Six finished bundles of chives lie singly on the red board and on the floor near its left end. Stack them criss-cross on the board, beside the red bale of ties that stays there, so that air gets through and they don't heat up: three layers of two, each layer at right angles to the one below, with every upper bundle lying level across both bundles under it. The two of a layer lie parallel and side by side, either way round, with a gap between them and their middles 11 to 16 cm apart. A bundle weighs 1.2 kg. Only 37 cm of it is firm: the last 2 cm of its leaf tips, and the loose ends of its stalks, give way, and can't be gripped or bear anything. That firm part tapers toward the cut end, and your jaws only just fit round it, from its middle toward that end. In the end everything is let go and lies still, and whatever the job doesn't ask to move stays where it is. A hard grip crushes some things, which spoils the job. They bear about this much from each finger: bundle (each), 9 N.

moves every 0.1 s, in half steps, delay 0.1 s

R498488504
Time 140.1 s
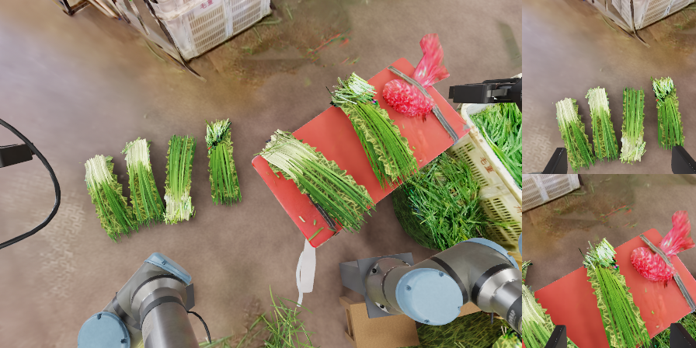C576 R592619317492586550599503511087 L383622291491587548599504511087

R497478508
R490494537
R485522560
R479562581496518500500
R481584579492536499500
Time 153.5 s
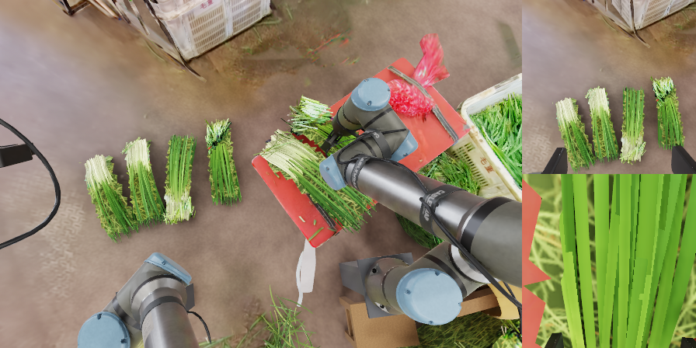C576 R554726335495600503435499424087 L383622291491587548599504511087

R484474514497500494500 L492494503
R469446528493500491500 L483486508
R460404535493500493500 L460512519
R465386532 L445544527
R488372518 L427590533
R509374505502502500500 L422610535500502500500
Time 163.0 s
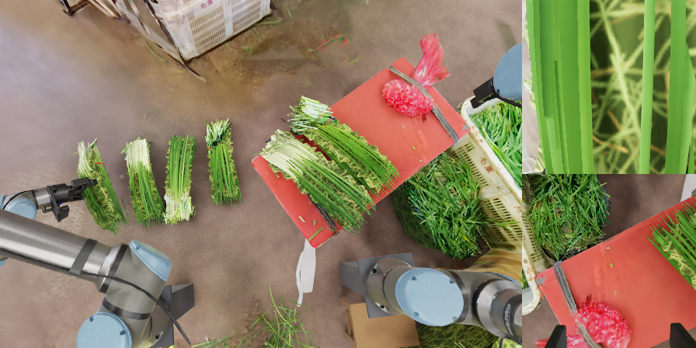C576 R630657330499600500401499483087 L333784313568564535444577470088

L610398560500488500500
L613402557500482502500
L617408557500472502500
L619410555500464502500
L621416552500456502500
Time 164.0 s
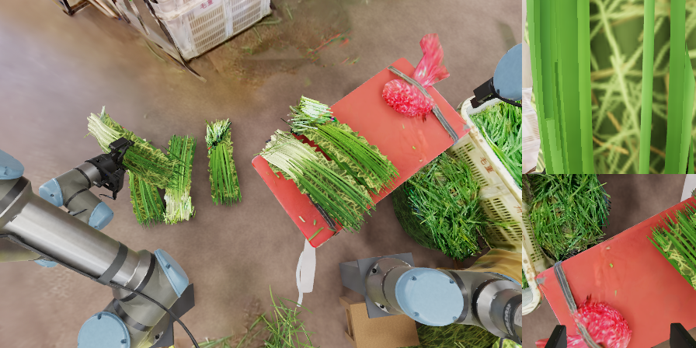C576 R630657330499600500401499483087 L384746336538565565464576445088

L634434529498448500500
L634434527498450502500
L635432521500452502500
L635430519500454504500
L637434514500454502500
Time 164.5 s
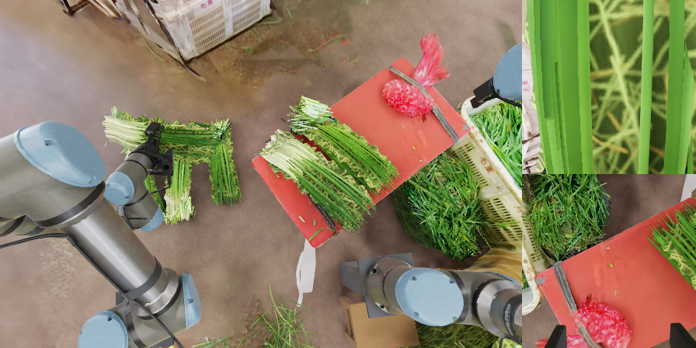C576 R630657330499600500401499483087 L415730342509567574488574434088

L639434514500452502500
L638436508498450502500
L637436502498448502500
L635438498498446502500
L636440494500444502500
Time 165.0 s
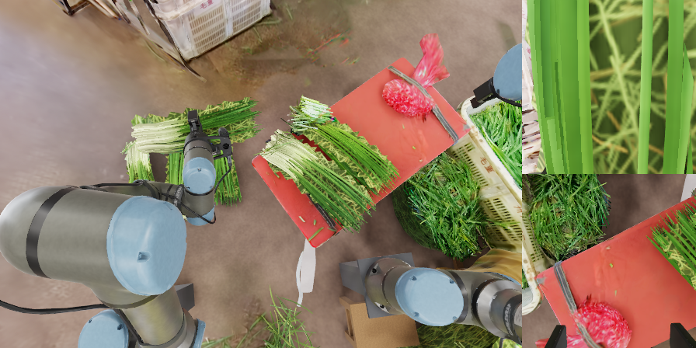C576 R630657330499600500401499483087 L450716344476569568516572433088

L638440490500446502500
L639442486500448502500
L643444481500452502500
L644446477500456500500
L646452471500466500500
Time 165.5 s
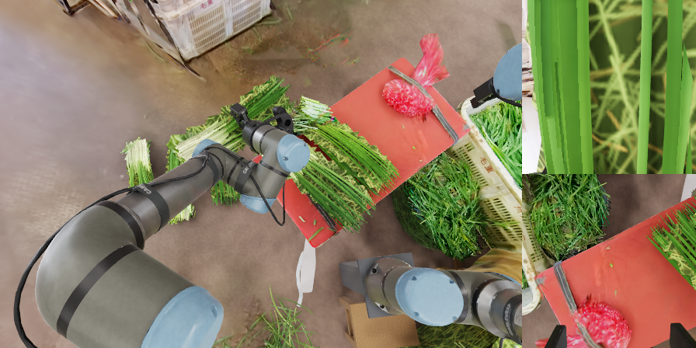C576 R630657330499600500401499483087 L479704341452569554539572442088

L647456469500474500500
L649460463500484502500
L648464459502490502500
L645472451
L645478449
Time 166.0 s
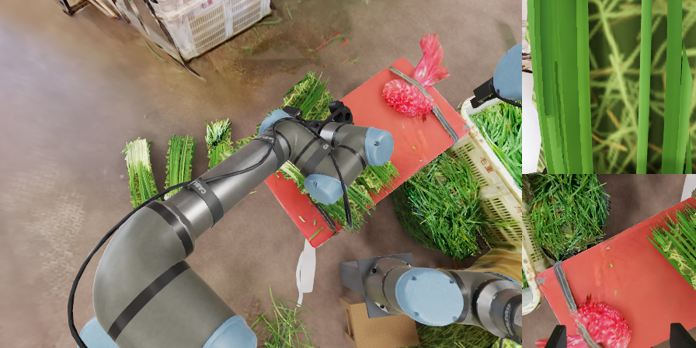C576 R630657330499600500401499483087 L514694332444569545548572449088

L623492451
L602506456
L563518471
L542522481
L515516494
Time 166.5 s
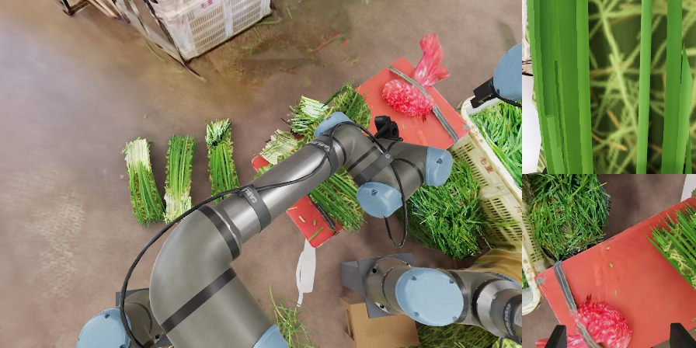C576 R630657330499600500401499483087 L538694321443569545548572450088

L506508499
hold
hold
hold
hold
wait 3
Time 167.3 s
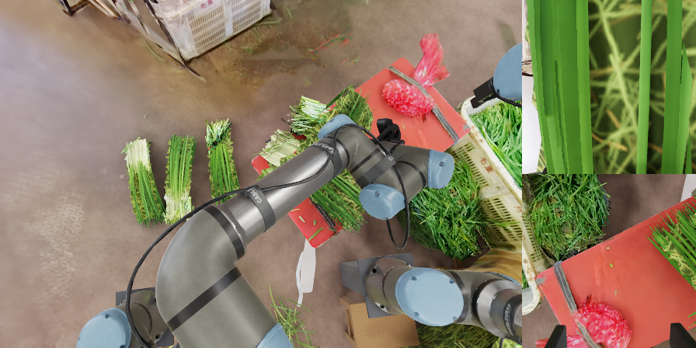C576 R630657330499600500401499483087 L539695321443569545548572450088

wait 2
L502514496
L501528492
L501538490498500498500
L501538492495500495500
L503530494491498491500
L502522496488498487500
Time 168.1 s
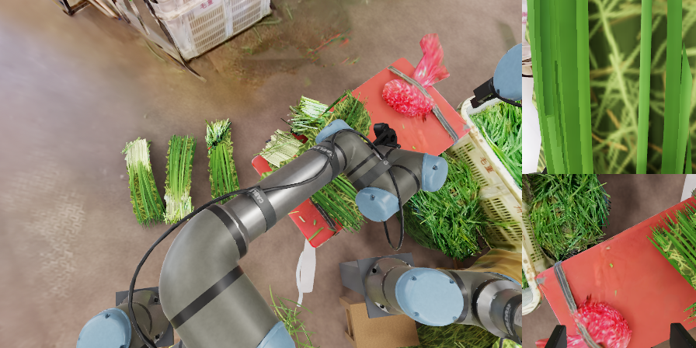C576 R630657330499600500401499483087 L539702320445571543550570448088

L500508498477498476500
L496500500470498465500
L494498501463498460500
L495496505465496462500
L491498507465496462500
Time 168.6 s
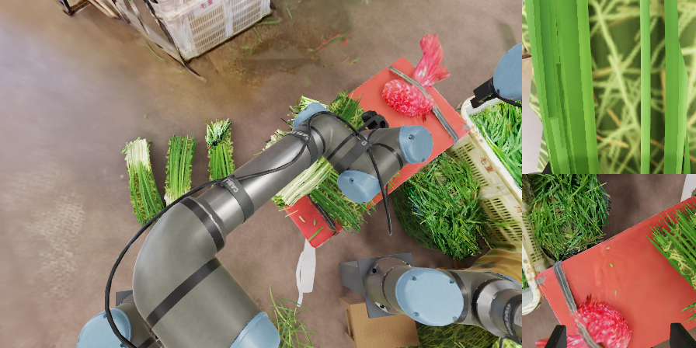C576 R630657330499600500401499483087 L538703321462588527563546438088

L491500505466496464500
L489502505468498463500
L489504507470498465500
L491504505474498469500
L492502503477498474500
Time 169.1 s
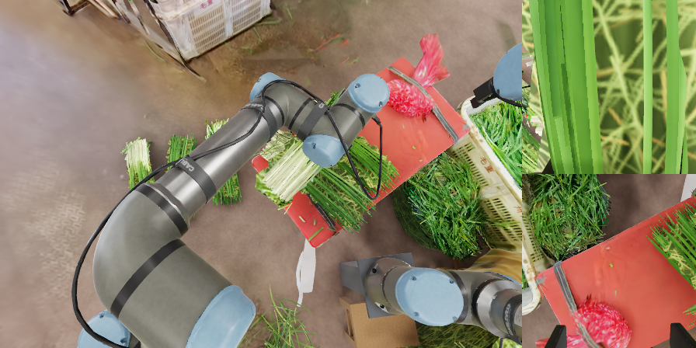C576 R630657330499600500401499483087 L535704323491600500574507433088

L492500499475498489500
L491498493470498499500
L493496493473500509500
L493494491477502513500
L495494491485502512500
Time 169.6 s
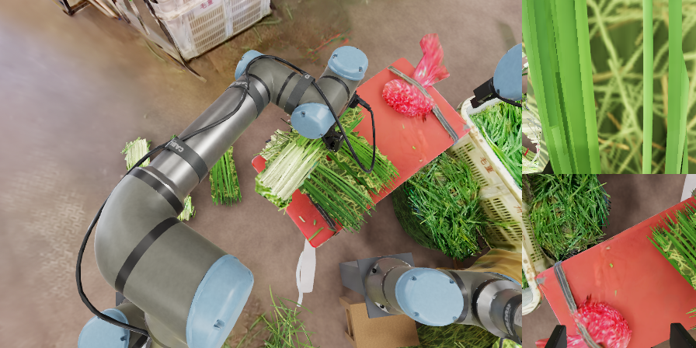C576 R630657330499600500401499483087 L533703323491598480574493433088

L494494487491500507500
L492496485504500496500
L490496483511500489500
L486490480516498484500
L481490476515498486500
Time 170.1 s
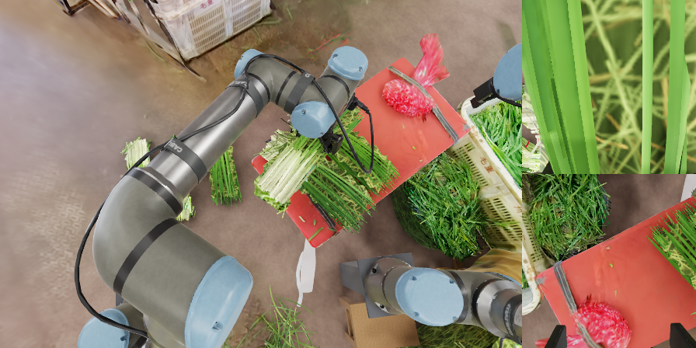C576 R630657330499600500401499483087 L530703320493598483574493433088

L488492481509498491500
L497496490
hold
hold
hold
L486472485504500496500
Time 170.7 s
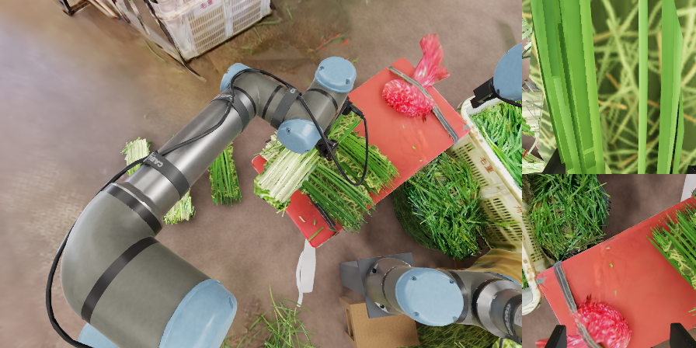C576 R630657330499600500401499483087 L529702318497599487574493433088

L473444473509500491500
L464402470509500493500
L469384475
L442400485
L412428492
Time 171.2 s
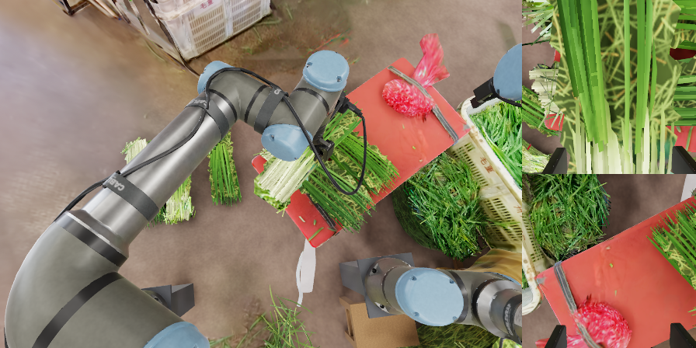C576 R630657330499600500401499483087 L523685313500600491574493433088

L370482493
L352514493
L342546492500494500500
L346552494502490500500
L350566491502482500500
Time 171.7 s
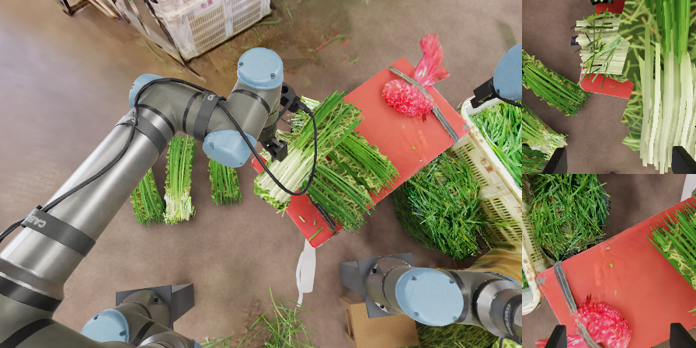C576 R630657330499600500401499483087 L492684311501600491575493435088

L354570493502476500500
L358580492502470502500
L362584494504468502500
L366592493504470502500
L369596495504470502500
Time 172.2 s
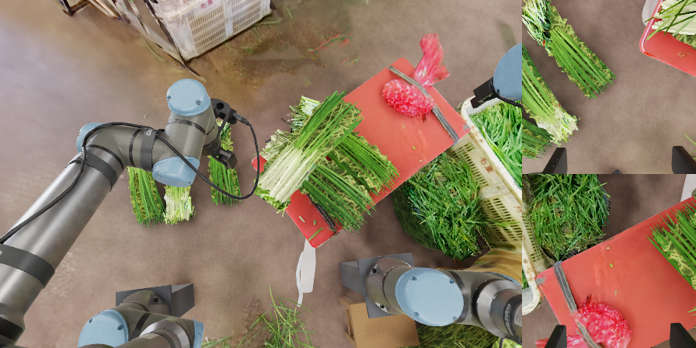C576 R630657330499600500401499483087 L456704309502600494589495454088

L375604494502472502500
L376610492502472502500
L384618491502474502500
L388622493502472502500
L399630494502470502500
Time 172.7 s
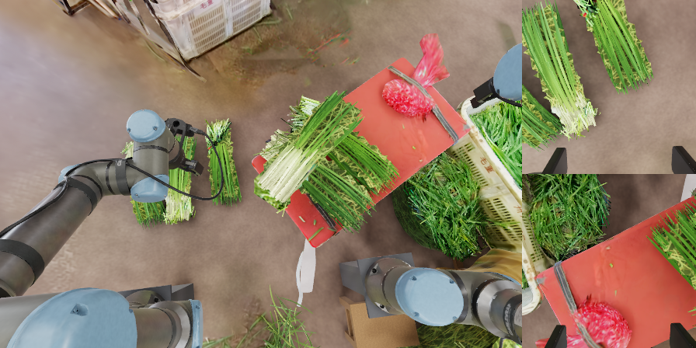C576 R630657330499600500401499483087 L431726308502600497596497472088

L403632493502468502500
L412640492502470502500
L419644493502472502500
L431650494500478502500
L439654493500484502500
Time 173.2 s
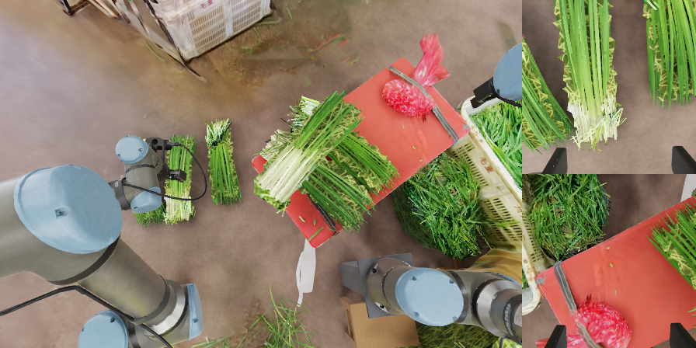C576 R630657330499600500401499483087 L408761307501600500600499497088

L453656495500492500500
L461656496
L478636499
L488618497
L496580498
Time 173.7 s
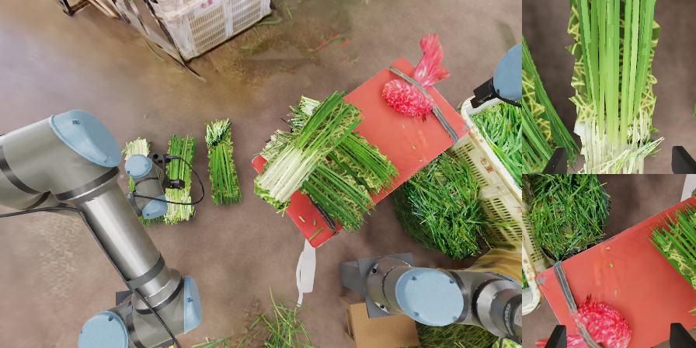C576 R630657330499600500401499483087 L401791307500600500600500501088

L498556498
L500524498
L500512498
hold
hold
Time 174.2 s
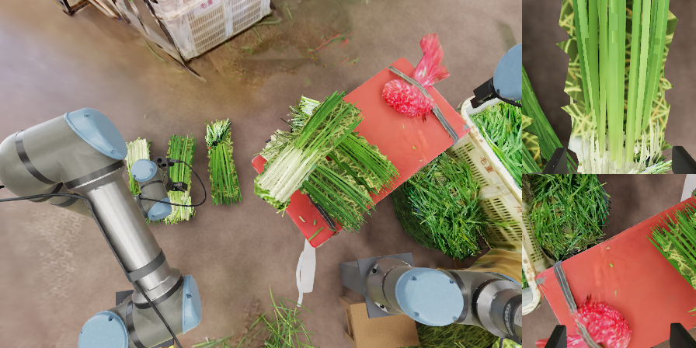C576 R630657330499600500401499483087 L400800307501600500600499501088

hold
L502522502498500500500
L503542506494500501500
L503564506498500500500
L502568504504500500500
L502572504
L501570508
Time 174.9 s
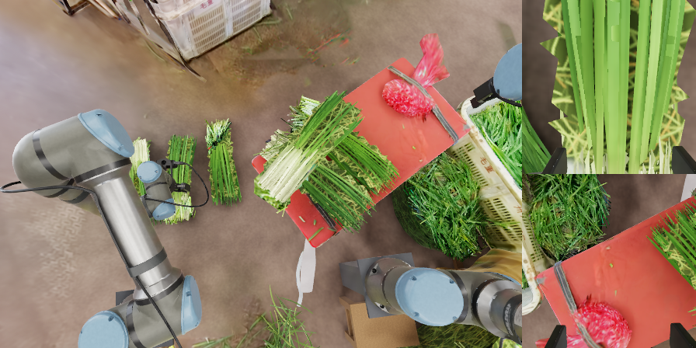C576 R630657330499600500401499483087 L401813308501600500600499501088

L500562518
L503554524
L502538534
L502528536
L502514536
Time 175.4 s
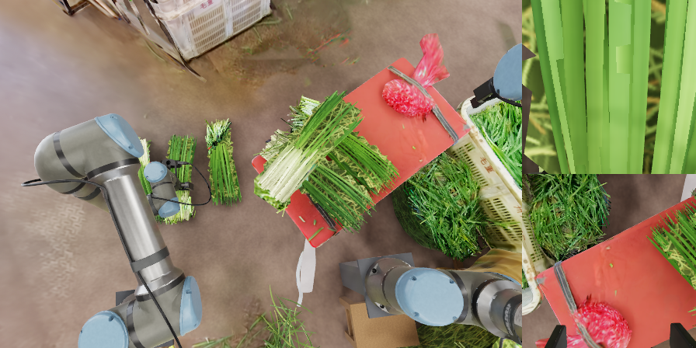C576 R630657330499600500401499483087 L400824314501600501600499501088

L502508532
L501502530
L501500530
L501496528
L501494530
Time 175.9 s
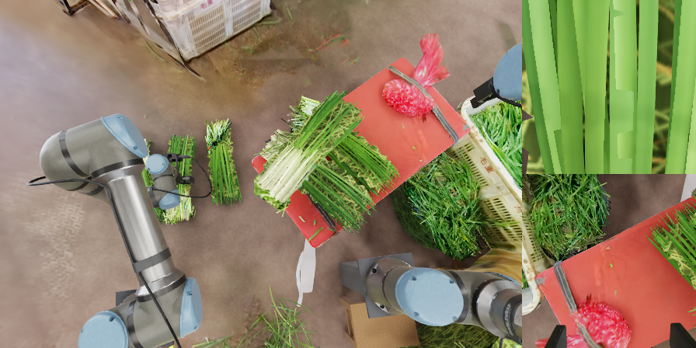C576 R630657330499600500401499483087 L400825321501600500600499501088

L501492528
L501492528
L499492524500500502500
L499492524500500504500
L498492518501500508500
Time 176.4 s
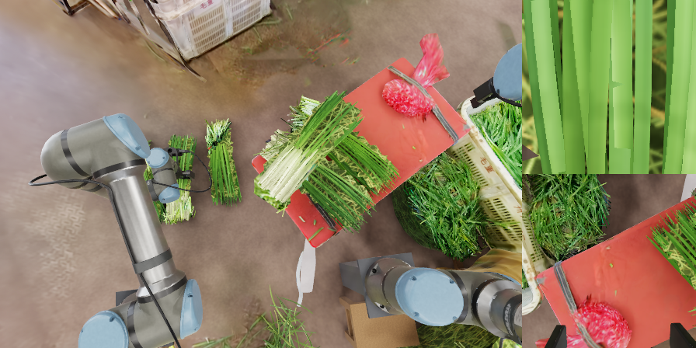C576 R630657330499600500401499483087 L400825325500600500600500501088

L498490516501500508500
L497488510500500518500
L499486508499500528500
L499482506501500546500
L497482506500500556500
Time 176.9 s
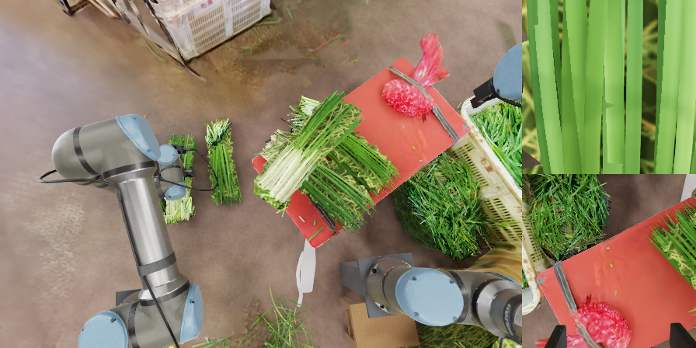C576 R630657330499600500401499483087 L400822328482598500598518501088

L498484502499500564500
L498486502499500564500
L500490500501500564500
L500492502501500564500
L502478502500500548500
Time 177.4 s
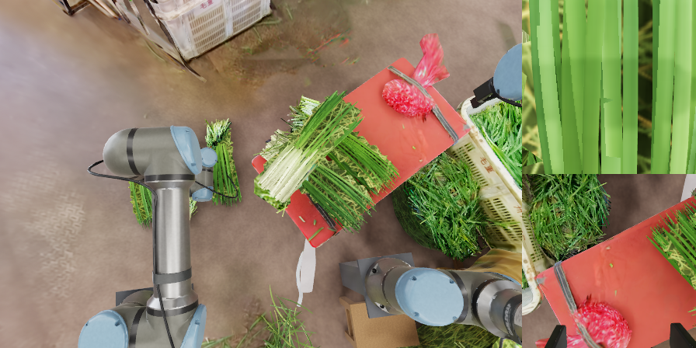C576 R630657330499600500401499483087 L400820328440580499580560501088

L502460502499500530500
L500440502500500516500
L501428506502500516500
L499448506501500510500
L500474504
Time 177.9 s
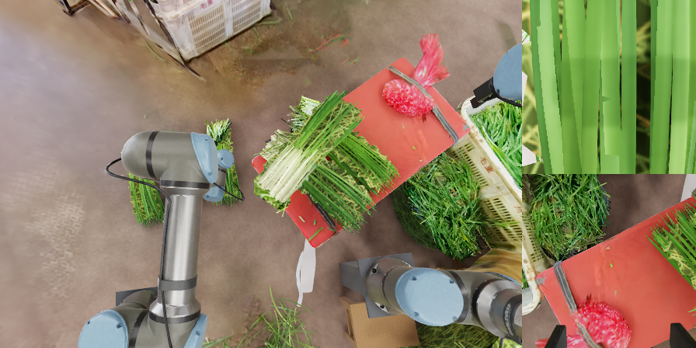C576 R630657330499600500401499483087 L400809327424565499565576501088

L500494504
L500496504
L500494504
L501494506
L500496504
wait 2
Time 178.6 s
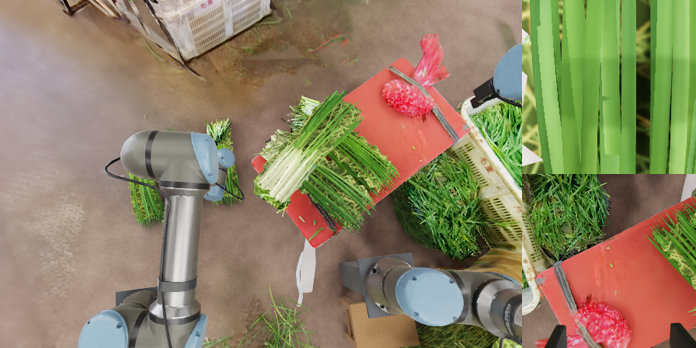C576 R630657330499600500401499483087 L400808328424565499565576501088

hold
L500486502
L500472500
L500438500
L502416498
L508378499
L512360497
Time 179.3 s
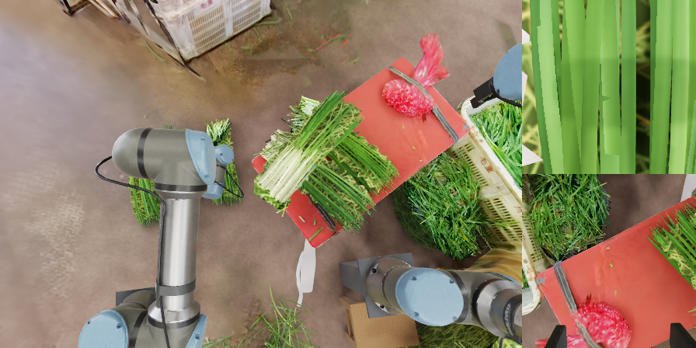C576 R630657330499600500401499483087 L400796328424565499565576501088

L520342496
L526344495500502500500
L536344494500506500500
L541346491500510498500
L549346490500514498500
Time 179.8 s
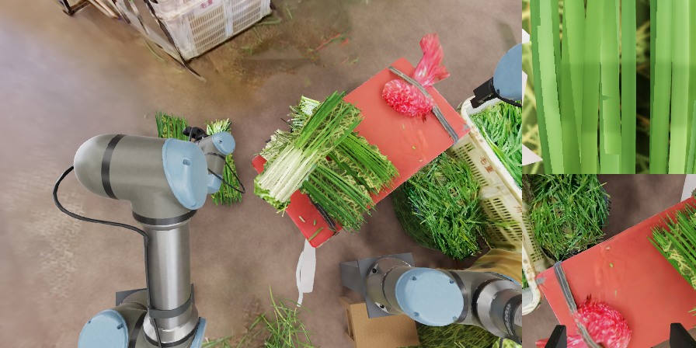C576 R630657330499600500401499483087 L406761327423564501564577500088

L555348490500516498500
L565354488500518498500
L571358486500520498500
L581364485498522498500
L587366484498524498500
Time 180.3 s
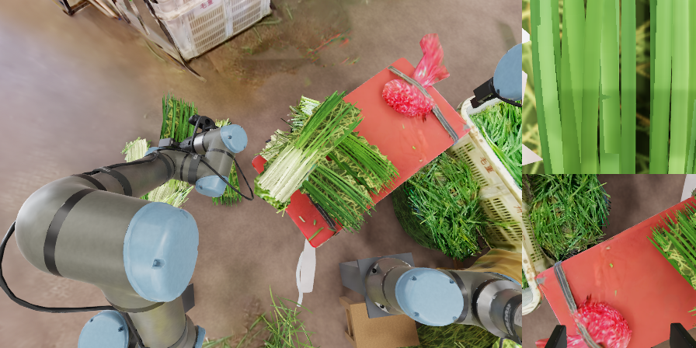C576 R630657330499600500401499483087 L421724324425565513565576489088

L595372483498522498500
L601376482500522498500
L611384481500520498500
L617390480500520498500
L624398480500518496500
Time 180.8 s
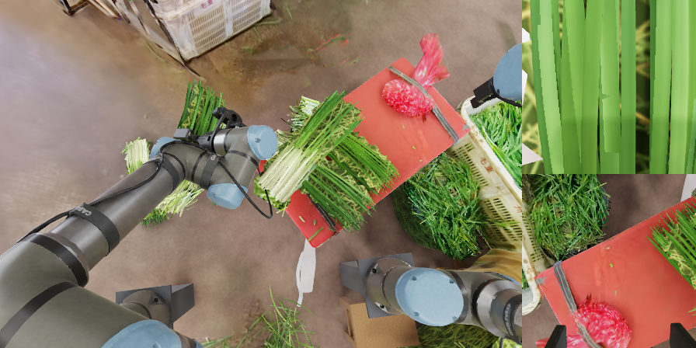C576 R630657330499600500401499483087 L442698321429566524563575479088

L628406477500520498500
L636416476500520498500
L640422476498522498500
L644432475498522498500
L648442473498522498500
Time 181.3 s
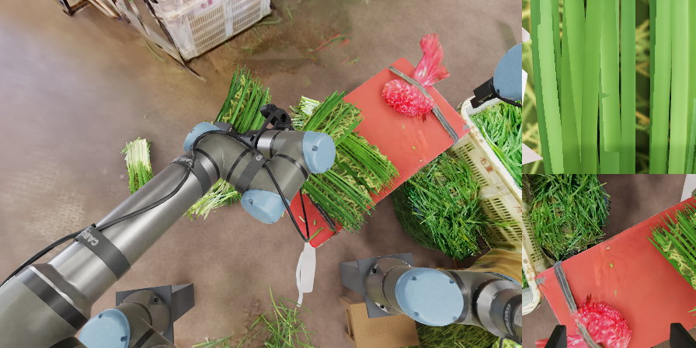C576 R630657330499600500401499483087 L476676315436568535559574467088

L652456472498522498500
L654462472498522498500
L656476470498520498500
L660484469498518498500
L660500469498514500500
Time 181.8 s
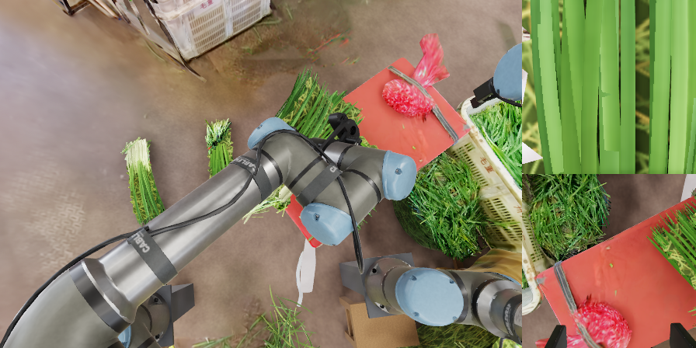C576 R630657330499600500401499483087 L508667309442569544554573458088

L660510471498512500500
L656532472498506500500
L654544470
L638574472500502500500
L624590476
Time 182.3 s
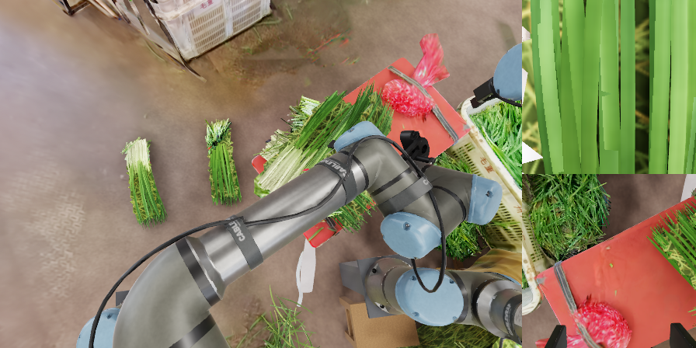C576 R630657330499600500401499483087 L544672303446569548552572454088

L585602482
L557598489
L523578493
L512556497
L502526498
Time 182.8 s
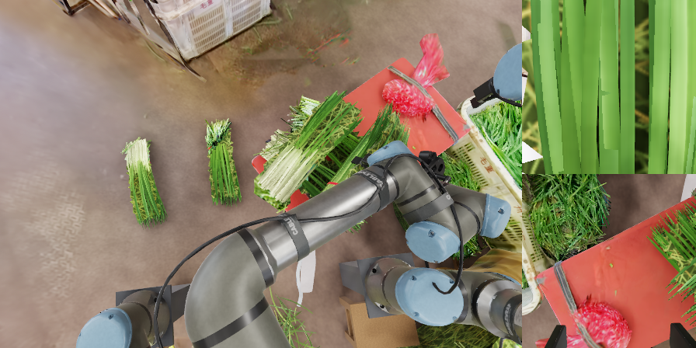C576 R630657330499600500401499483087 L560691300446569548551572454088

L500516498
L500506500
L500506500
L500504500
L500504500
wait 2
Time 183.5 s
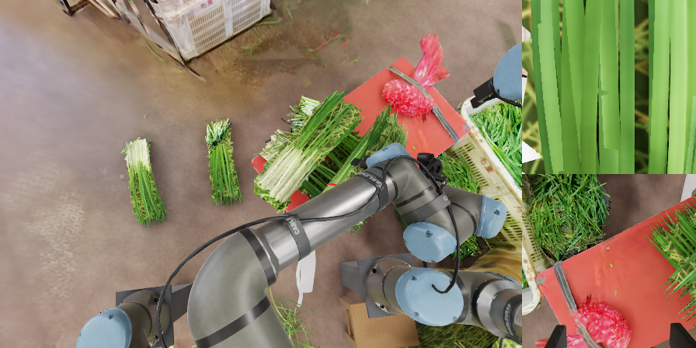C576 R630657330499600500401499483087 L560693300446569548551572453088

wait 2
L500516498500498500500
L502530496500496500500
L504540496498496498500
L504540498496498496500
L504530498491500491500
L500524498488500487500
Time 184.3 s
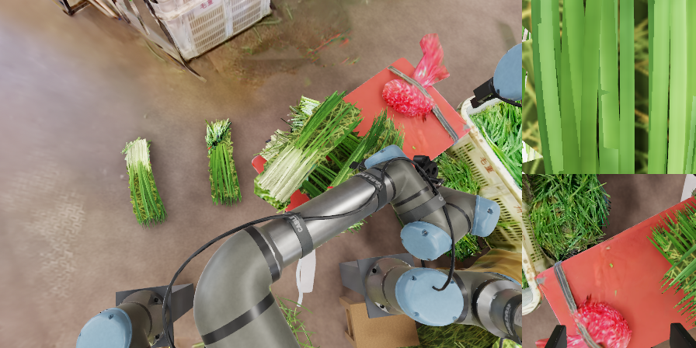C576 R630657330499600500401499483087 L561700299447571546553570453088

L498508498479500476500
L496500500472500465500
L493496505465500460500
L493494505465500460500
L491496507467500462500
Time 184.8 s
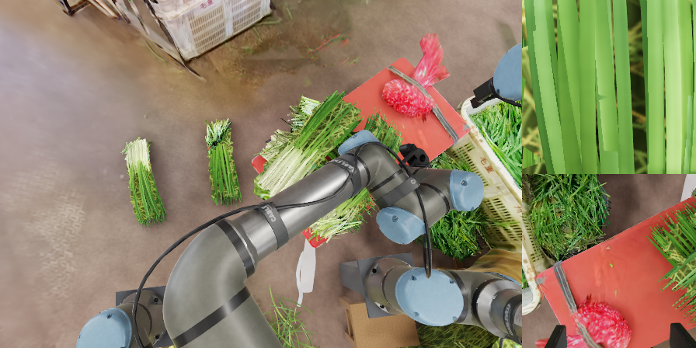C576 R630657330499600500401499483087 L560702299467591527568542440088

L489496509470500463500
L487498510470500465500
L489498509470500465500
L489500507474500469500
L491500509479500472500
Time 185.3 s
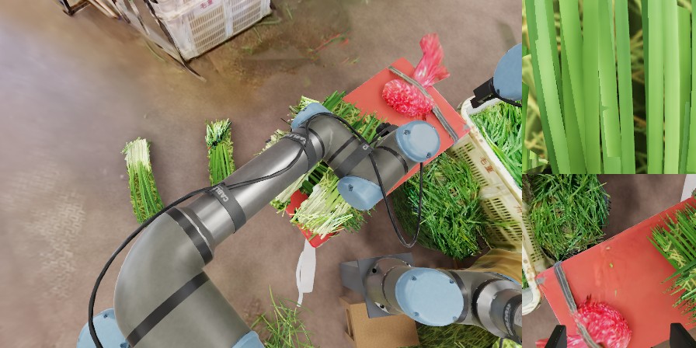C576 R630657330499600500401499483087 L558703301492599506575510434088

L490500501476500487500
L490500497472500499500
L489500491473502511500
L491502493478502515500
L491500489485502512500
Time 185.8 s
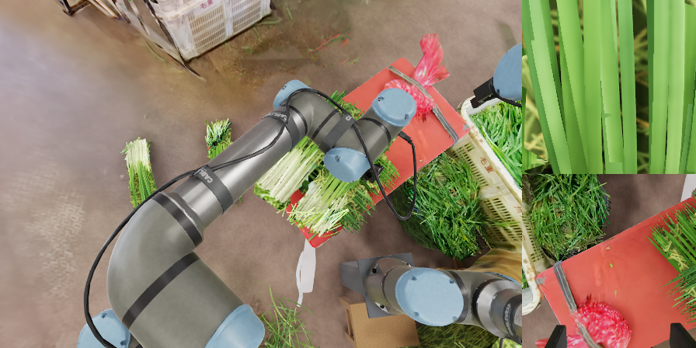C576 R630657330499600500401499483087 L555702301495599485575494434088

L491500489491500507500
L486502485502500498500
L486500484511498491500
L481496478516498486500
L479494476516498486500
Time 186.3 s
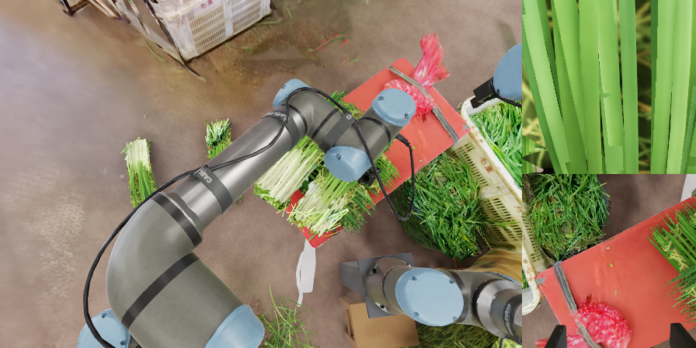C576 R630657330499600500401499483087 L553702298498599488575494434088

L486496482509500491500
L493498491
hold
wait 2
L484474484504500496500
L470446469509498493500
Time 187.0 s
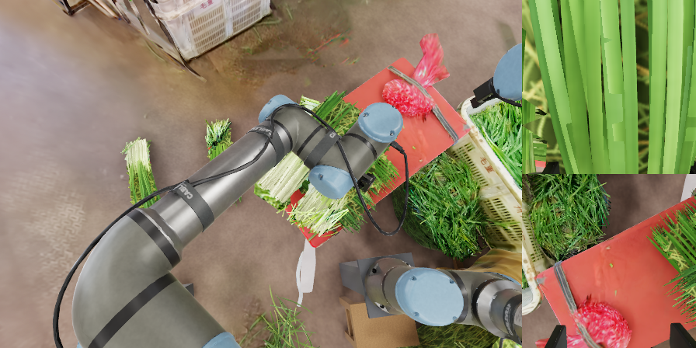C576 R630657330499600500401499483087 L550700296502600492575493434088

L462406464507498493500
L464388470
L450394502
L438410535
L408448573
